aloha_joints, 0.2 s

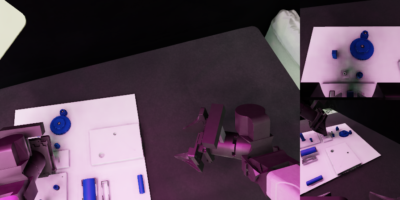R joints -4 79 38 2 -49 -32, 335 -159 108, 56 72 -42, 79 -61 0, 73. L joints -5 105 59 -2 3 3, 430 205 32, 66 -11 -74, -16 -99 0, 30. Camera 158 -2 769, 44 -15 -89, -32 -95 1
[-0.089, 1.827, 1.032, -0.040, 0.052, 0.056, 0.40, -0.066, 1.377, 0.668, 0.027, -0.856, -0.555, 0.99]

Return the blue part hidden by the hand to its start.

[-0.089, 1.827, 1.032, -0.040, 0.052, 0.056, 0.00, -0.066, 1.377, 0.668, 0.027, -0.856, -0.555, 1.00]
